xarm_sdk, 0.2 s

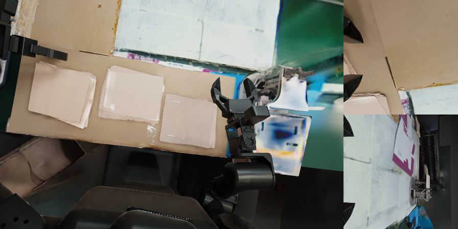R 472 -216 196, 93 18 -31, 19 -98 -2, 94. L 450 375 48, 12 -62 -77, -15 -78 60, 51. Camera 292 49 808, 3 -15 -99, 18 -97 15
right.set_servo_cartesian([472.5, -215.5, 196.0, -176.3, -72.2, 7.3])
right.set_gripper_position(850)
left.set_servo_cartesian([450.2, 375.4, 48.3, 142.0, -10.8, -2.7])
left.set_gripper_position(462)

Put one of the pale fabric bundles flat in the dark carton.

left.set_servo_cartesian([448.8, 374.6, 37.9, 142.1, -10.8, -3.3])
left.set_gripper_position(451)
